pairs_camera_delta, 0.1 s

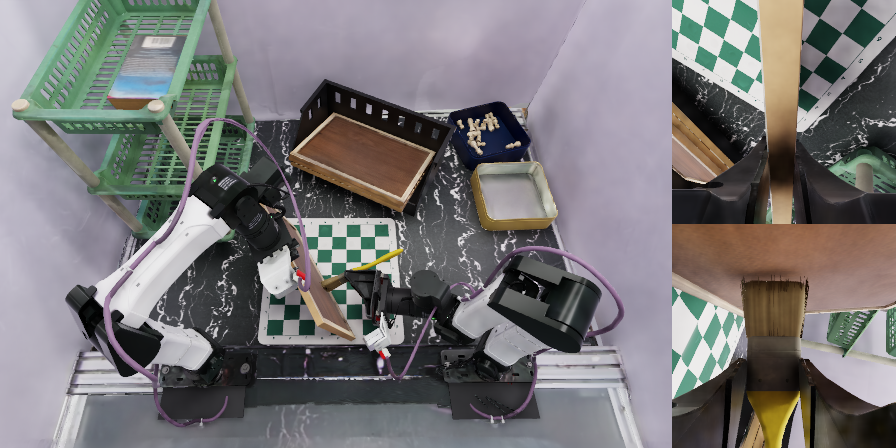R 35 128 912, -95 -4 31, -26 -45 -85, 37. L -106 44 815, 34 51 79, -85 53 2, 14. Camera 948, -2 -50 -86

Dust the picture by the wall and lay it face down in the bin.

R: position x=+15 y=+29 z=+24 rotation rx=-4.8 ry=+2.0 rz=-3.1 grip=-37 | L: position x=+2 y=+2 z=+1 rotation rx=-0.9 ry=-0.4 rz=-0.4 grip=-14
